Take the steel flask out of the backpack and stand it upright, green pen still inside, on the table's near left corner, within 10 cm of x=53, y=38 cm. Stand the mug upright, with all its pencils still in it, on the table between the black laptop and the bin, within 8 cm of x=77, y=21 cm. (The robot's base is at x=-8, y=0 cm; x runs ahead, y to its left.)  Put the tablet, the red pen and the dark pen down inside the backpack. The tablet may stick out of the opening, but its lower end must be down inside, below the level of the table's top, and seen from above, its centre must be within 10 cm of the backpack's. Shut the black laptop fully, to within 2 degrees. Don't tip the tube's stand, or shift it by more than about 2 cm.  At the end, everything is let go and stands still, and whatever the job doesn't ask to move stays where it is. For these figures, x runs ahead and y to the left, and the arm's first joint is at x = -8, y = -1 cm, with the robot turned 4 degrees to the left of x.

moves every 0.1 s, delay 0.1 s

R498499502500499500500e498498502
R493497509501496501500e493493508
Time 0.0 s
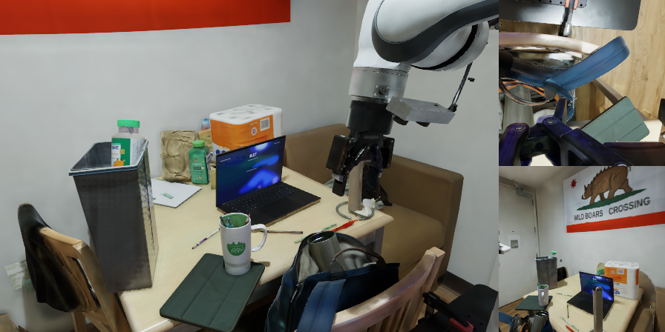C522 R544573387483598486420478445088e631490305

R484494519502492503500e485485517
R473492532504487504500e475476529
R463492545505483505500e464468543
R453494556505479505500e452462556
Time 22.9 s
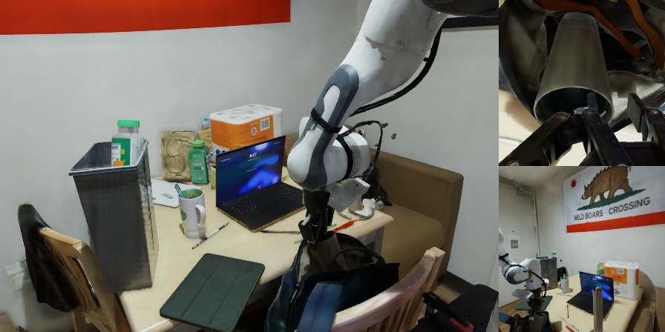C522 R540634438503600499432501427035e574484369

R495516505
R495513505
R495510505
R495508505
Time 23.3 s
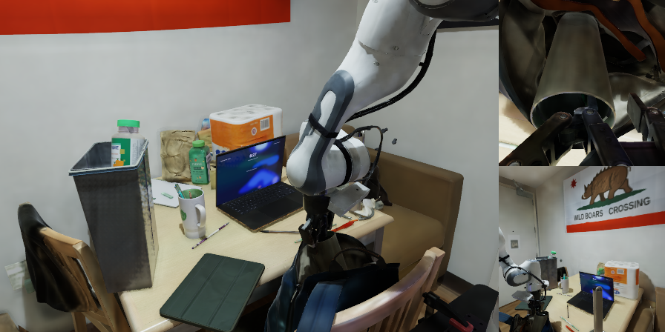C522 R540637438503600499432501427035e572485370

R495506505
R496505505
R498504503
R499503501
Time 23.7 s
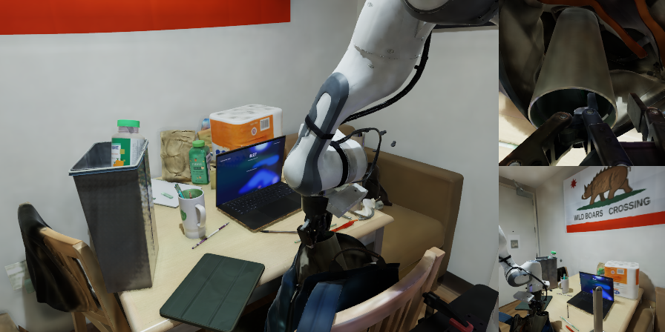C522 R539638439502600498432500427035e571486371

hold
hold
R500498499
R500498499
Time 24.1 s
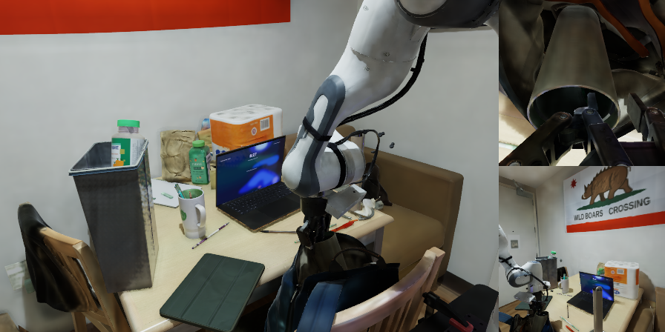C522 R538639439502600498432500426035e570487372

R500498499
R501498498
R501498498
R501498498
R501498498
R501498498500500500465
R501498498500500500465
R501498498500500500468
R501498498500500500477
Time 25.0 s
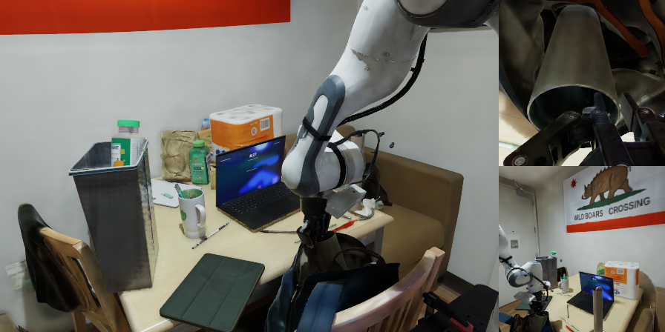C522 R538639439502600498432500426012e570487372

R501498498500500500488
R501499498500500500493
R501499498500500500493
R501499498500500500493
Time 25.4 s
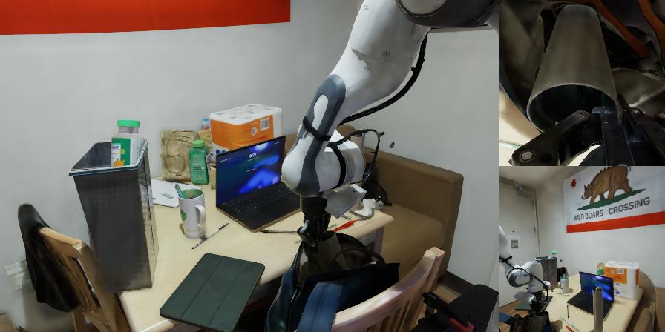C522 R538638439502600498432500426007e570486371

hold
hold
hold
hold
hold
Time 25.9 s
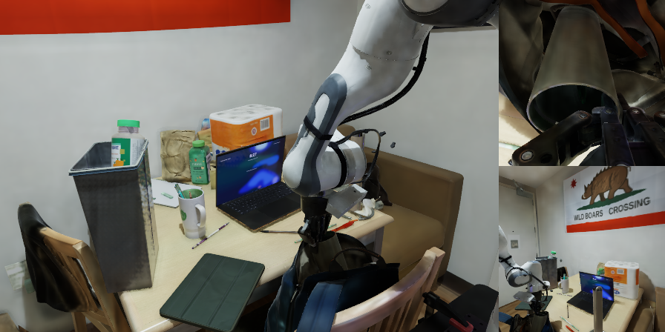C522 R539638439502600498432500426007e571486371

hold
R498495503
R496490504
R492478508
R488468512
R482451518
R477439523
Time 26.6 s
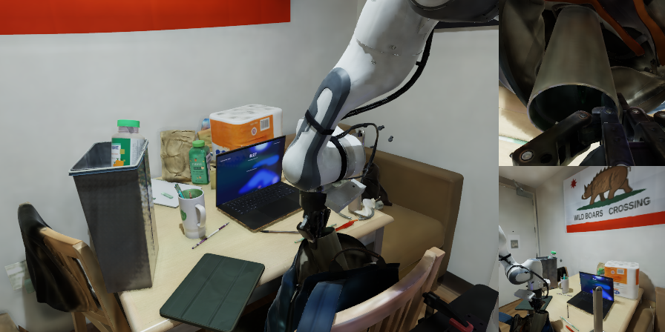C522 R537632440502600498433500426007e574484369

R474430526
R472426527
R472425527
R472426527
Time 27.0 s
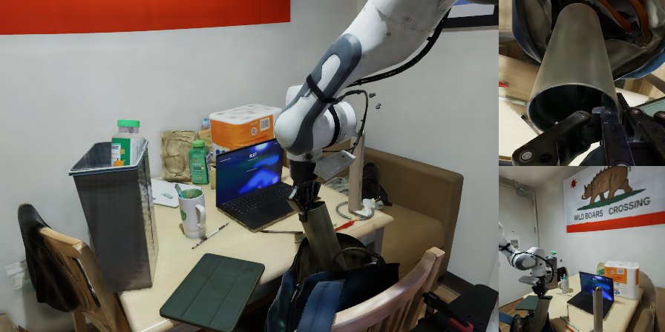C522 R531615445501600497433499426007e579481365

R472427528
R471429528
R478450522
R484472516
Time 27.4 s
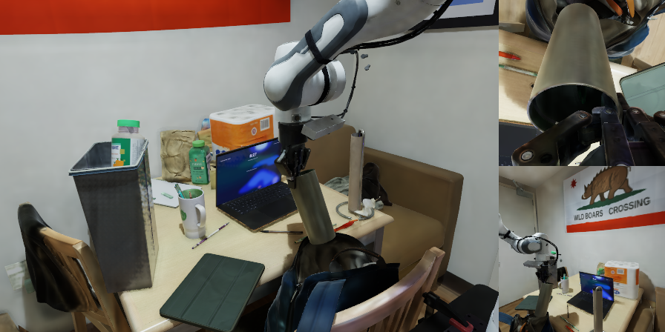C522 R524593452500600497433498426007e584479362

R490491510
R492500507
R493502506
R492502507
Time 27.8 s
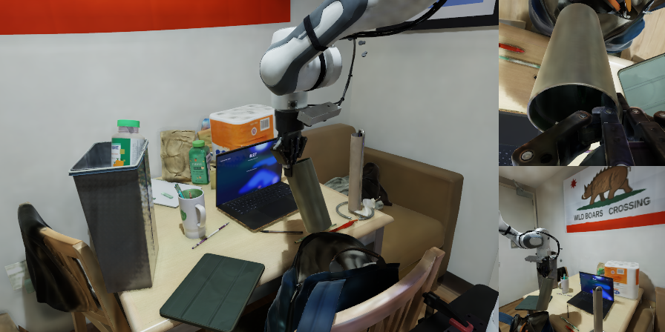C522 R523588453500600497433498426007e584479362

R493502507
R494501506
R497501504
R499500502
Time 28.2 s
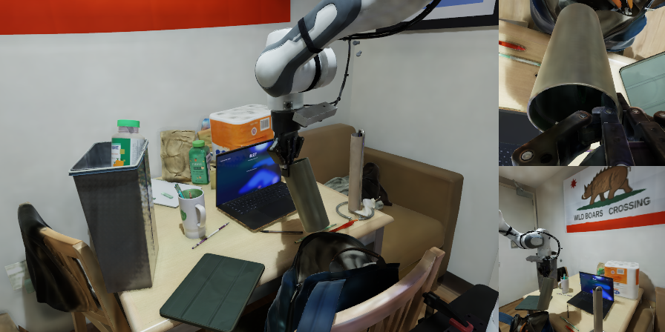C522 R521589455502600498432500426007e582480363

hold
R501499499
R502499499
R502499499
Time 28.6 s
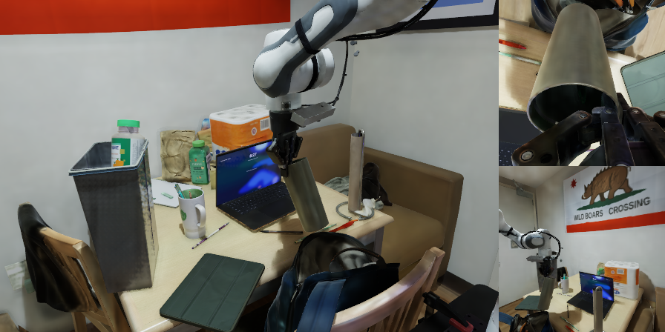C522 R521589455502600498432500426007e581480363

R501499498
R501499498
R500499498
R500499498
R500499498
R485500495500493503493
R471501492501486506493
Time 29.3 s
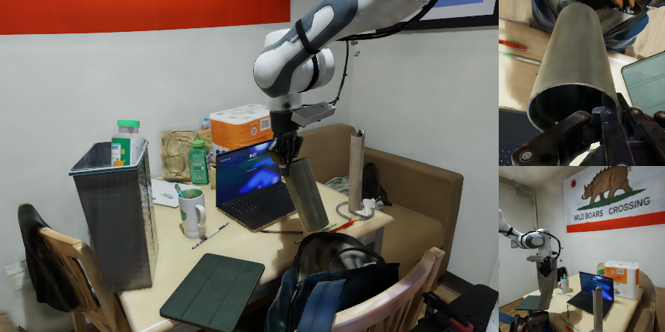C522 R521589455502600498433500426007e581480363

R471501493501486506493
R462503493501483509493
R456505494501481510493
R464505497501485509493
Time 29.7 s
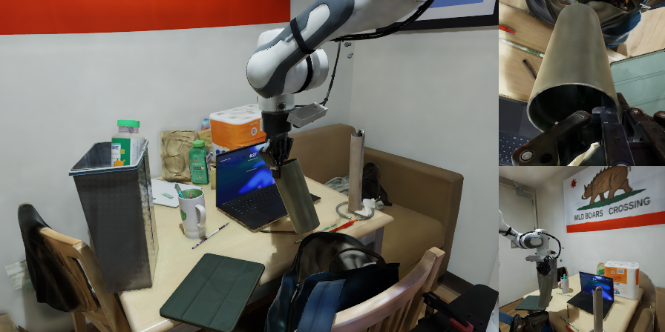C522 R512588452498600498445497416007e580480362

R460507498502483509493
R455508499502481510493
R462508501502484509493
R457509501502483509493
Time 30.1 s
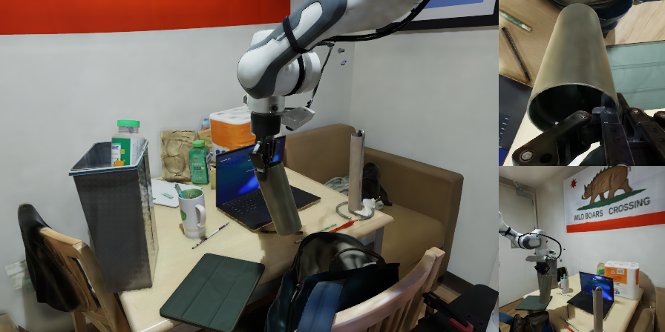C522 R502589449491600498460495408007e578481362

R454509501502481510493
R461508503502485509493
R458509502502483509493
R454509502502481510493
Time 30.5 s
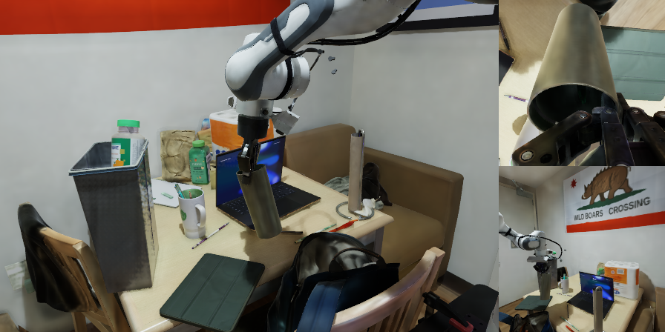C522 R492590447485599497476493403007e575482363

R462508503502485509493
R458509503502483509493
R455509503502481510493
R463508506502485509493
